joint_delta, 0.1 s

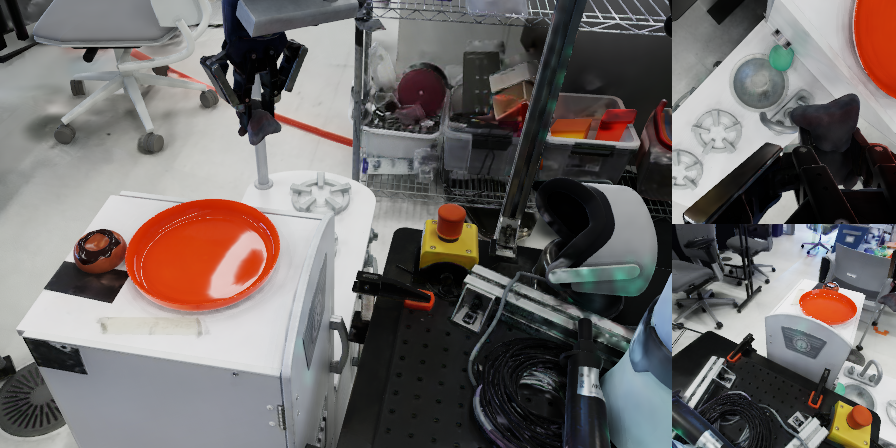R joints 9 12 -32 -122 15 131 5, 528 -195 107, 3 10 -99, 61 79 10, 30. Camera 231 461 555, 21 -72 -66, -96 -28 0

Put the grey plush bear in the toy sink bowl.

R447551510526579500397470
